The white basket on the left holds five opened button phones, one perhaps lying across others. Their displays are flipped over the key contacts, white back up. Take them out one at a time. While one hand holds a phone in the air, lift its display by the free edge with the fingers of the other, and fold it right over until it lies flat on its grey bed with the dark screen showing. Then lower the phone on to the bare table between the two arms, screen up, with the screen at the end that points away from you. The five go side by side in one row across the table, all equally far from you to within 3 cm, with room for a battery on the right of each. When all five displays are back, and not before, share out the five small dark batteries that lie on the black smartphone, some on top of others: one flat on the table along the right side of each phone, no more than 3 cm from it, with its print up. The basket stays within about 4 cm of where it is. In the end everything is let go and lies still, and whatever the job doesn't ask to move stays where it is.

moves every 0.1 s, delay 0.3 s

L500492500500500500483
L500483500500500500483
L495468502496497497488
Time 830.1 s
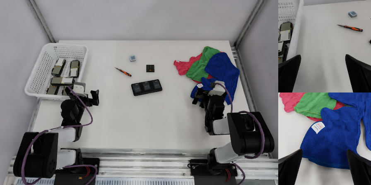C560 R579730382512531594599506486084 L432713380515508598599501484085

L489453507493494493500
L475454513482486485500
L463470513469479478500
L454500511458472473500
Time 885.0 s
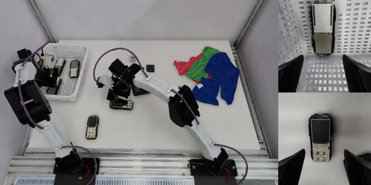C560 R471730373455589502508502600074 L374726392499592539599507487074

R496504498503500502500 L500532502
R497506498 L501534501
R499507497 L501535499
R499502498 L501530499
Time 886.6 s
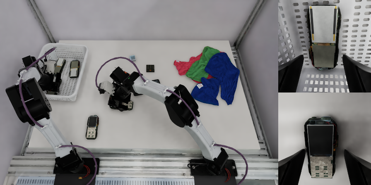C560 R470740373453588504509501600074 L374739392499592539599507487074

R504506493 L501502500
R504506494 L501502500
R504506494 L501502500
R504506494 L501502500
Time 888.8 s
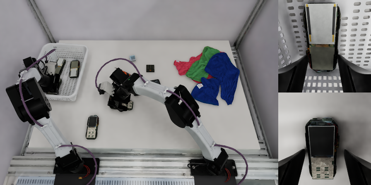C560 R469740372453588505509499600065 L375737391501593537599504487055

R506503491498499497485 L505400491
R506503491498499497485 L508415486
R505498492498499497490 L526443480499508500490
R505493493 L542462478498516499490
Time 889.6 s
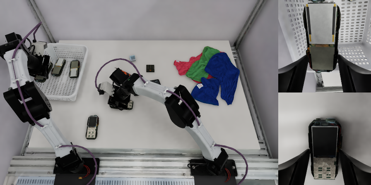C560 R469740372453588505509499600055 L377705392504593536598504479055

R570455483505535504490 L597472482506548497490
R577457487509543507490 L593477481506547497490
R577464496512549510490 L592486480505546496490
R578473501513552510490 L592492478505546495490
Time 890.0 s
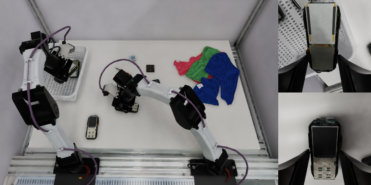C560 R483735363460592507522503597056 L407701390521593531579503438055

R577479502513552511490 L589505478505545494490
R578483500513552512490 L586515480506544493490
R580485498513552513490 L578522484507540493490
R581486497514553514490 L572523489509536492490
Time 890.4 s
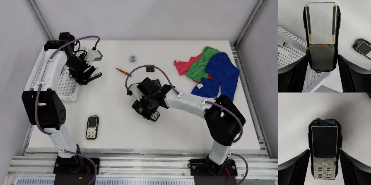C560 R509729355465589529561498579056 L435704387535592517544500410055

R583488496515552515490 L553518496509526492490
R585491494515552515490 L537516500507518493490
R571494497513544512490 L521508503505511495490
R556498499511535509490 L513502503504507496490
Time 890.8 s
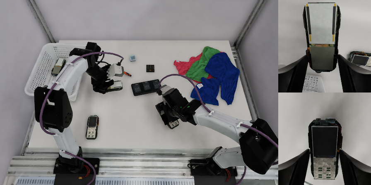C560 R535728350476582551591501542056 L456715382543590504509501400055

R532506502503522502490 L509496501503504496490
R519515502496513497490 L509493497501504496490
R510518504491507493490 L508492496500503496490
R507520505489505492490 L508492495500503497490
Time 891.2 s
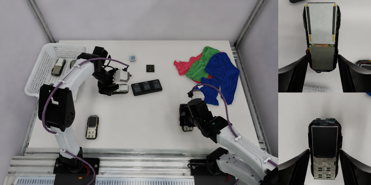C560 R553727348488574567599510507056 L459719384545589505503504400055

R505512506492504493490 L507492495500503497490
R503503508495503496490 L506492496500502497490
R501496509497503498490 L505493496
R500495507497502498490 L504493496
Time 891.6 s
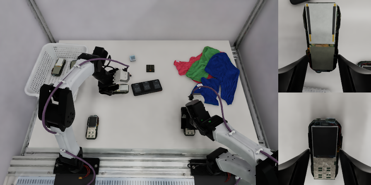C560 R555737345496584554600502503056 L460719384546589505502504400055

R500498504496502498490 L502494498
R500501501494501498490 L501494499
R500500501495501499490 L500494501
R499498502496501499490 L499494502
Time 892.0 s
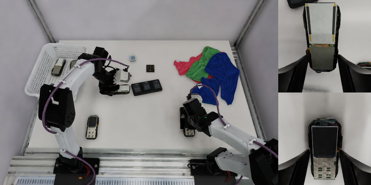C560 R555738345499587550600500503056 L461719383548588503500503400055

R500495504 L499494502
R501494503 L499494502
R501494503499501500519 L499495502
R501494503499501500519 L500497502
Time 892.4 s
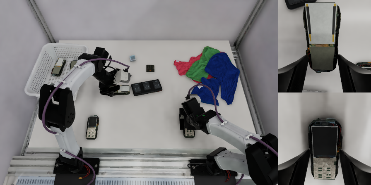C560 R555740344500589546600499503056 L461719382548588502500503400055

R501492504500501500517 L500499502
R501489505 L500500502
R501471506 L500500502
R501453506
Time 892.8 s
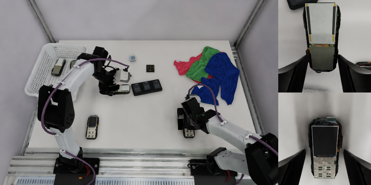C560 R555740344499589545600499503073 L461718382548588504500504400055

R487443512506504506500
R475444516510507512500
R455457520514511523500 L499502500
R438465525517514532500 L499502500
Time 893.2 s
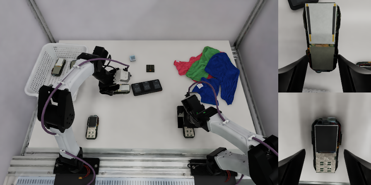C560 R553730347497588548600501503073 L461717383548587504500505400055

R424466535521516542460 L499502500
R416464545523517549460 L499502500
R414467549521516554460 L499502500
R413469551519513557464 L499502500
